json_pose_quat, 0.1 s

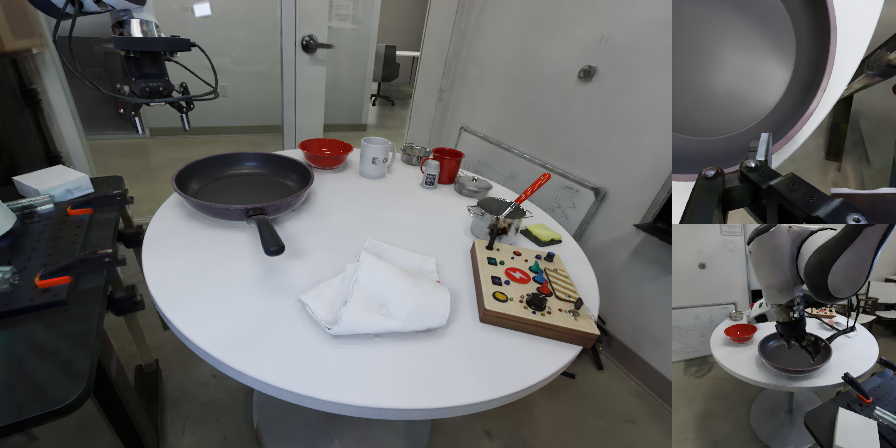R 300 208 137, 7 -38 -92, -98 -19 0, 88. Camera 321 -599 368, 39 76 -52, 90 -42 6
{"arm": {"position": [0.300, 0.208, 0.137], "rotation": [0.128, 0.757, -0.623, 0.152], "gripper": 0.088}}

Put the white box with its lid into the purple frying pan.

{"arm": {"position": [0.219, 0.216, 0.135], "rotation": [0.161, 0.771, -0.574, 0.224]}}
